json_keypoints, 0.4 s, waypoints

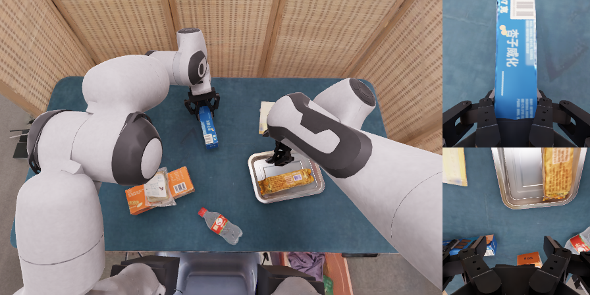R 437 -130 183, -3 39 -92, -99 -14 -3, 77. L 614 93 32, -36 -12 -93, -31 95 -1, 41. Camera 163 -7 873, 36 3 -93, 8 -100 0
{"right": {"points": [440.6, -176.2, 294.0, 485.6, -123.3, 184.7, 389.4, -136.6, 181.8]}, "left": {"points": [657.4, 107.4, 143.3, 604.8, 121.7, 32.0, 623.8, 63.3, 32.5]}}

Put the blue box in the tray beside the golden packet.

{"right": {"points": [456.1, -129.6, 335.6, 504.7, -80.9, 224.2, 400.1, -89.2, 224.3]}, "left": {"points": [625.4, 103.7, 232.0, 580.5, 90.9, 120.9, 591.2, 72.2, 120.8]}}
